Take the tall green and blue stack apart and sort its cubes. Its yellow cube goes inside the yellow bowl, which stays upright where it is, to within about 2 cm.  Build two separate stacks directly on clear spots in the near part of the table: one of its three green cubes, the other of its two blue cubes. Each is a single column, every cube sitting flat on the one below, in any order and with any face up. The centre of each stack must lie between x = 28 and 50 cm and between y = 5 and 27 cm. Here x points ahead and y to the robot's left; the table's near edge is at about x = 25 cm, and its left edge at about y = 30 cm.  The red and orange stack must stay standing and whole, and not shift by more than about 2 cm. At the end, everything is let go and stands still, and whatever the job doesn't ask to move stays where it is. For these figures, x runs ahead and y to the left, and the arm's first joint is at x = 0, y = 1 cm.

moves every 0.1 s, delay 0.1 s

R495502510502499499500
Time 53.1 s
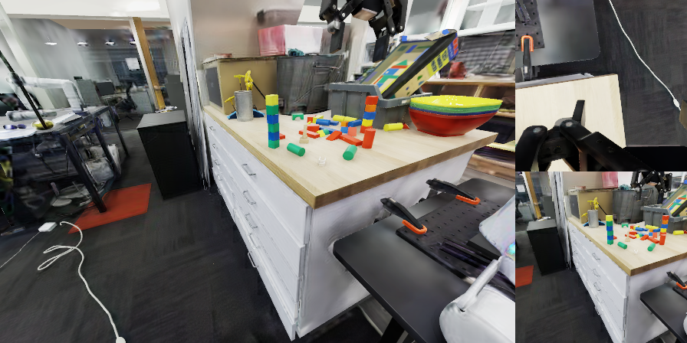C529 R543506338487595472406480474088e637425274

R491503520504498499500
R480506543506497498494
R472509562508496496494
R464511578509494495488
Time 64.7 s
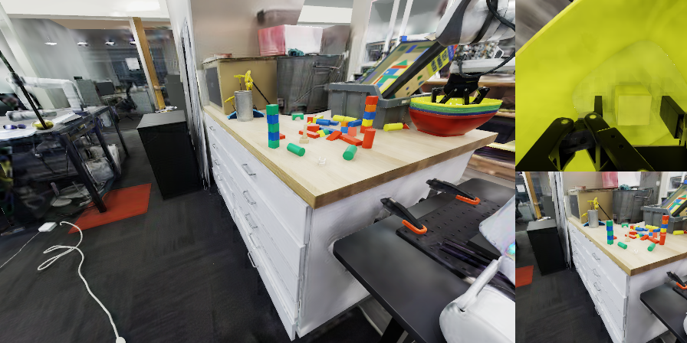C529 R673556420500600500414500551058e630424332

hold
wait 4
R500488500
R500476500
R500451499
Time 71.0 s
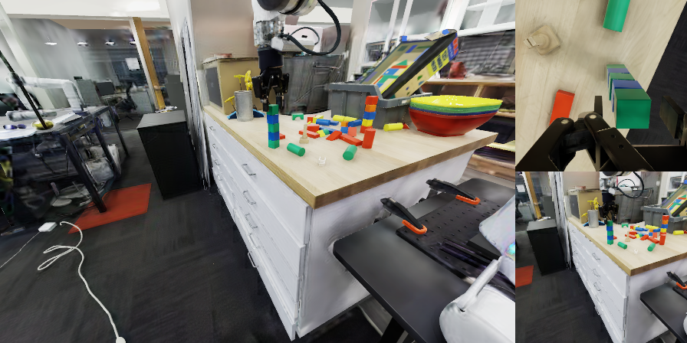C529 R512535407502600499425500434058e595428332

R499503501
R500503500501500502462
R501502500500500501462
R501500499500500501466
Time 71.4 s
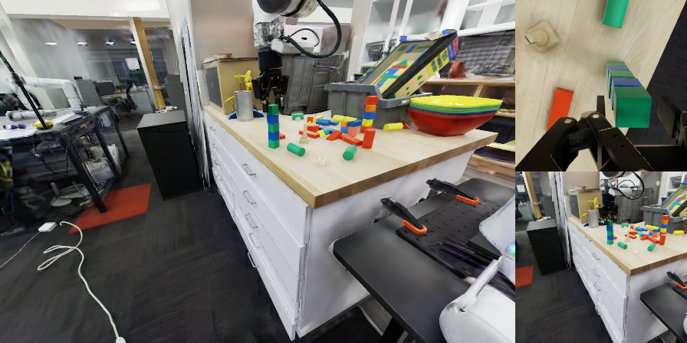C529 R511536407500600500425500434044e595428332

R501499499500500500476
R501498499500500500486
R501498499500500500490
R501498499500500500490
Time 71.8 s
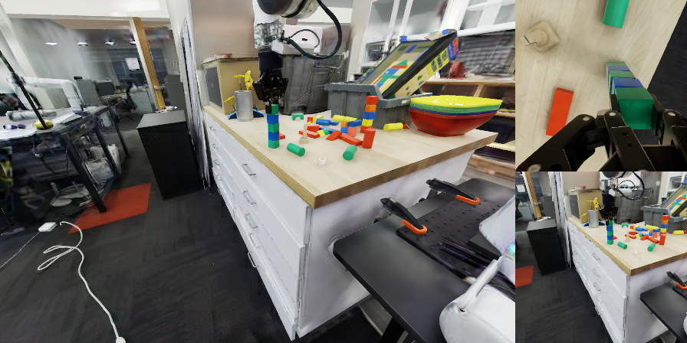C529 R512536407500600500425500434030e596428332

R501498499500500500490
hold
hold
hold
hold
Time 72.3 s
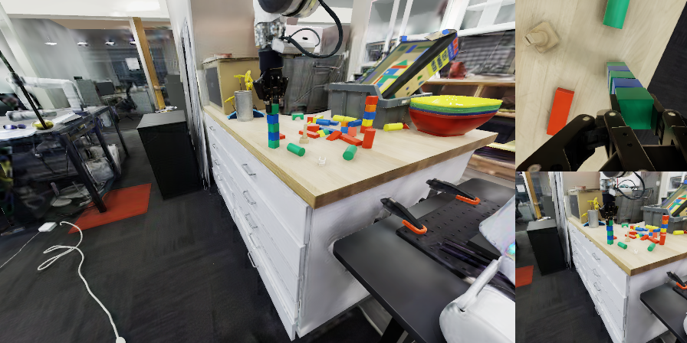C529 R512536407500600500425500434030e597427331

R506491499
R512481498
R537476492
R562475486
R583485479
R595494474
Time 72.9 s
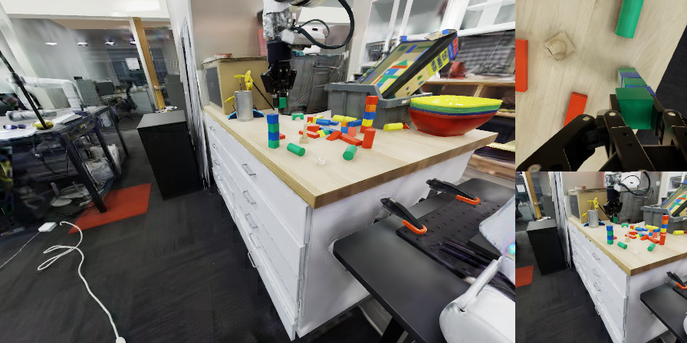C529 R524530406501600501424501435030e602423324

R590520473
R579541474
R552563480500498503490
R531576486499498503490
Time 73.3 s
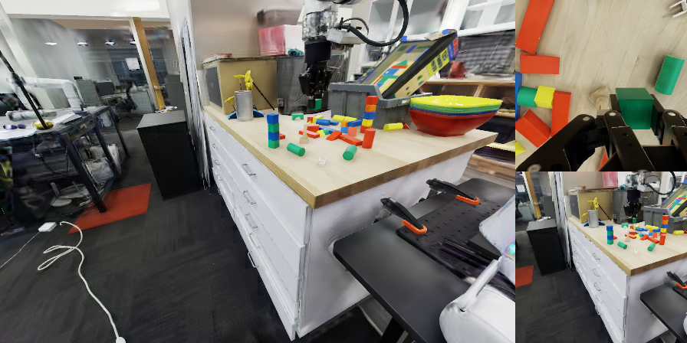C529 R551541399502600501424502435030e610420316

R512570492499498502490
R501561498
R495546504
R494535507
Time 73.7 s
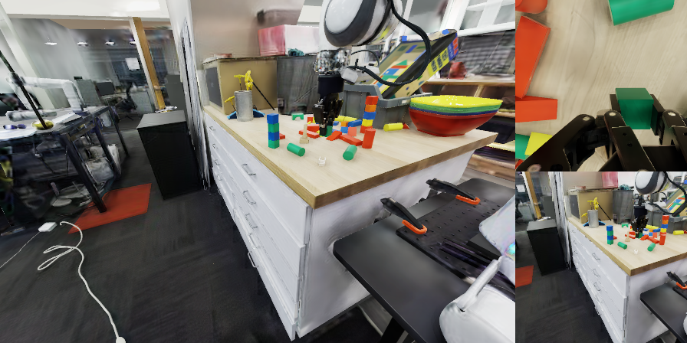C529 R554558396501600500424501435030e609421319

R494525508
R495518507
R496511507
R496507507
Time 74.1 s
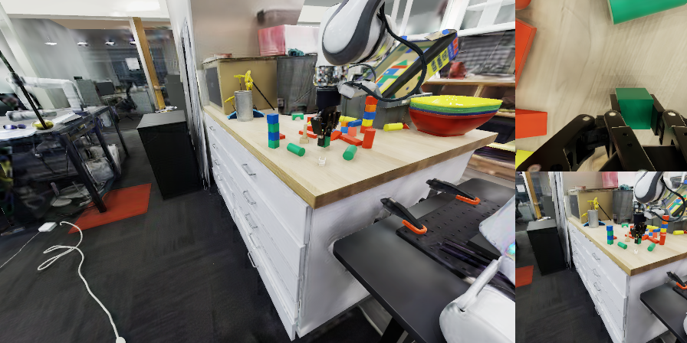C529 R553564396500600499424500435030e606422324

R497504507
R497503507
R497502507
R497502507
R497502507
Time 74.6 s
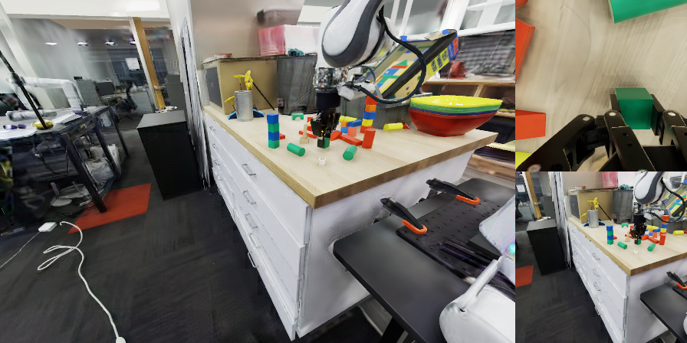C529 R553564397500600500424500435030e606422325

R497502506
R498501505
R499501504
R500500502
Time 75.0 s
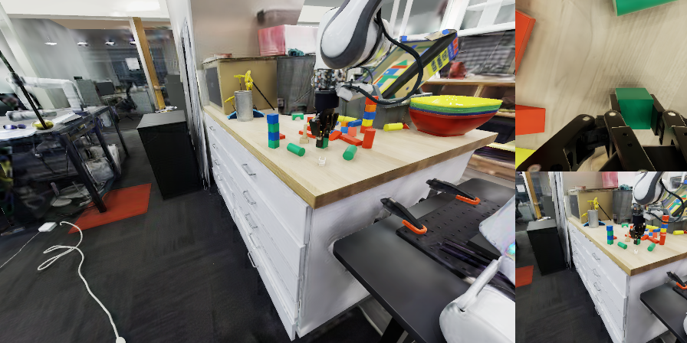C529 R552565398500600500425500434030e605423326

hold
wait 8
R501500499
R501502499
R501502499500500500528
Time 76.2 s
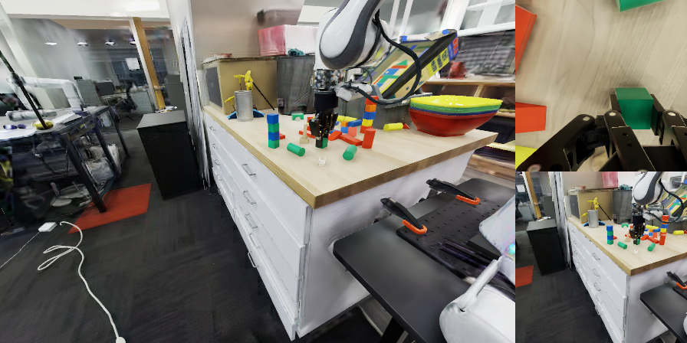C529 R552565399500600500425500434030e605423327

R501502499500500500528
R500502498500500500526
R500502498500500500516
R500502498500500500506
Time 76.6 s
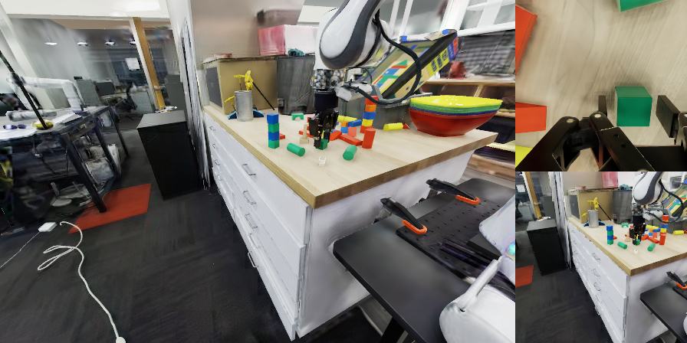C529 R553565399500600500425500434058e605423327

R500502498
R500502499
hold
hold
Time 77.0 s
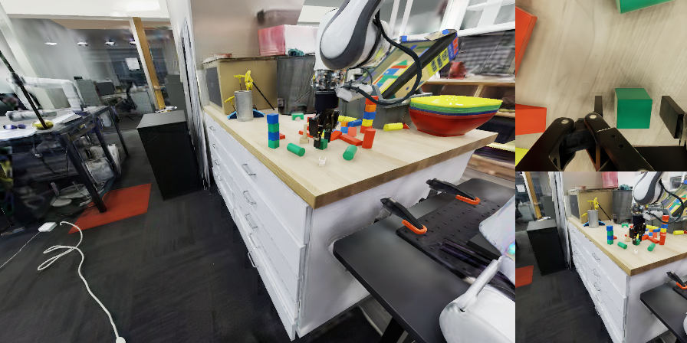C529 R553565398500600499425500434057e605423326

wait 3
R499489500
R499479500
R499454500
R500431499
R500417498
